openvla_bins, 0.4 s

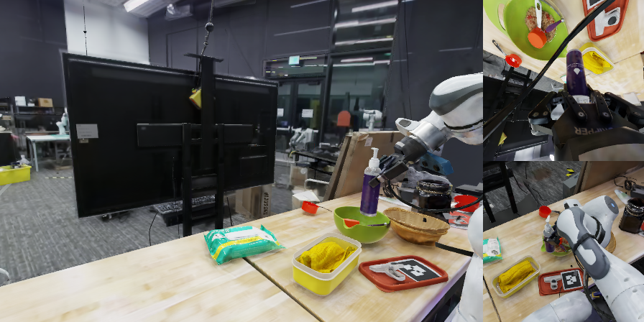R 405 62 753, -68 68 27, -21 17 -96, 47. Camera 429, 3 -98 -18

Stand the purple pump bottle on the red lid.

180 175 100 128 126 127 19
